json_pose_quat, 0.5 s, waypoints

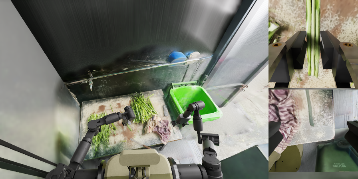R 404 -416 123, 1 2 -100, -2 -100 -2, 78. L 472 69 66, 8 5 -100, -55 84 0, 18. Camera -60 30 1245, 64 -4 -77, -5 -100 1
{"right": {"position": [0.404, -0.416, 0.123], "rotation": [0.012, -1.000, 0.009, -0.003], "gripper": 0.078}, "left": {"position": [0.472, 0.069, 0.066], "rotation": [0.046, -0.285, 0.957, 0.015], "gripper": 0.018}}

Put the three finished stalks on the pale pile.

{"left": {"position": [0.465, 0.087, 0.078], "rotation": [0.037, -0.194, 0.980, 0.005], "gripper": 0.019}}
